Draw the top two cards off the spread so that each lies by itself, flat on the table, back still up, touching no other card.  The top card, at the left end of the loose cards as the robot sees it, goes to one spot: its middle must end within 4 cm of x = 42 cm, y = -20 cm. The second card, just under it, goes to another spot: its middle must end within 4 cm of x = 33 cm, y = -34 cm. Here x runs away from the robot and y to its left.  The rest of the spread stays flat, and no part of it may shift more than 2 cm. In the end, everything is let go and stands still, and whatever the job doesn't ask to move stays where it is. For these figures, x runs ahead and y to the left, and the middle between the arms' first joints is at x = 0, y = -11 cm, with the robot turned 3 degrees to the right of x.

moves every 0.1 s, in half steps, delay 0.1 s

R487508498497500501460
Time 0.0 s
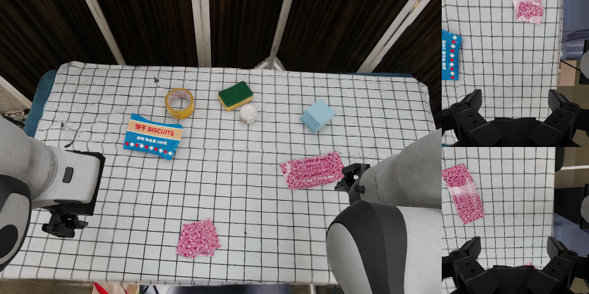C570 R560641267498600497492497400085e555553151 L435639273501600498494498400085e429554156

R472514498496500499460
R449526497493498500460
R437532496493498500467
R445530496494500501476
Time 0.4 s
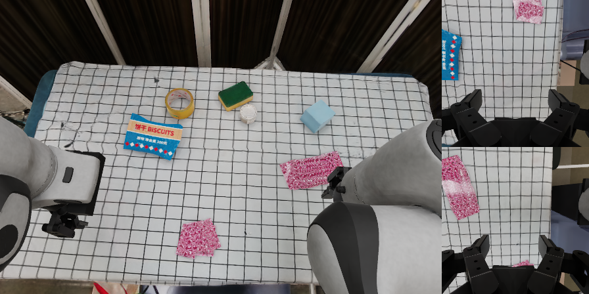C570 R553644266499600493493493400059e555552154 L435639273501600498494498400085e429554156

R446528497493500500485
R443528498492500502494
R433534498490498500500
R457522500
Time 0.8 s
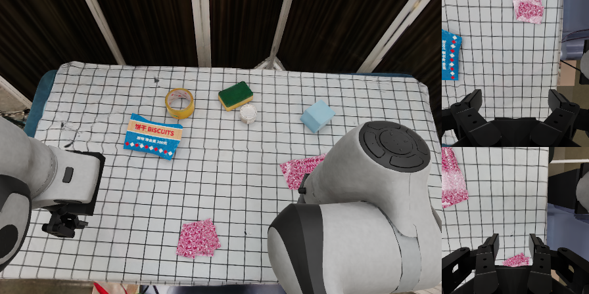C570 R543650265498599488494488401039e555550159 L435639273501600498494498400085e429554156

R458520498496500499500
R449524497494500501500
R430536496490498500500
R454524500493500500500
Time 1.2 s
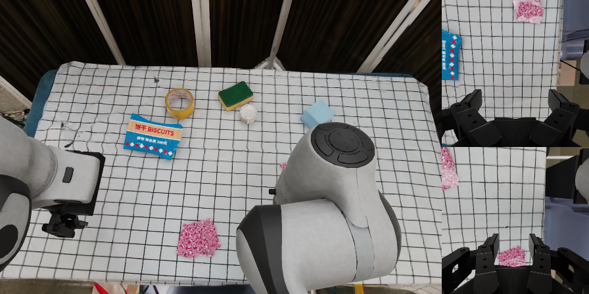C570 R533655264498599484495484401039e555548164 L435639273501600498494498400085e429554156

R458520501494500501500
R449522497494500501500
R431536494491498499500
R454524500494498498500
